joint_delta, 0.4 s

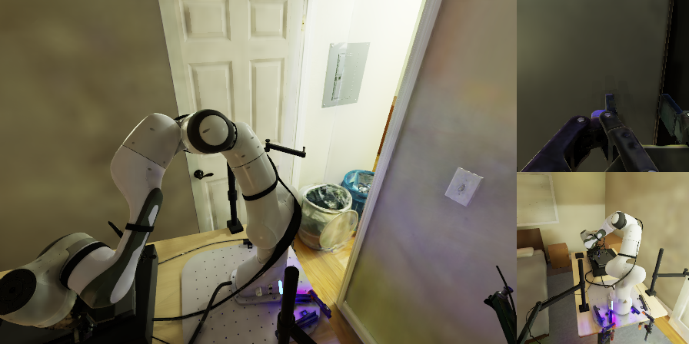R joints 140 28 58 -119 -53 116 41, 557 64 48, 5 -38 -93, -12 92 -38, 42. Camera 206 543 759, -23 -82 -53, -96 27 0

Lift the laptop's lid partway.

R390377570516603469366499
